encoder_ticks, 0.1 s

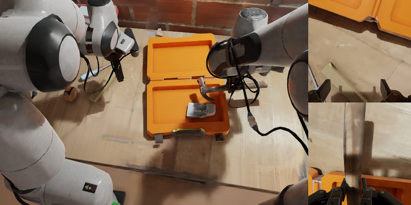R joints 18 9 -3 -137 2 146 89, 486 -154 94, 0 0 -100, -97 -24 0, 30. L joints -7 6 8 -137 3 144 62, 505 300 110, 2 3 -100, -89 -45 -3, 90. Camera -107 -6 915, 51 14 -85, 15 -99 -8
2250,2146,2011,491,2072,3706,3061,30,1973,2122,2141,492,2081,3688,2755,90

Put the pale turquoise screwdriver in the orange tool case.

2286,2137,2035,497,2061,3692,3127,0,2013,2163,2159,555,2035,3651,2816,89
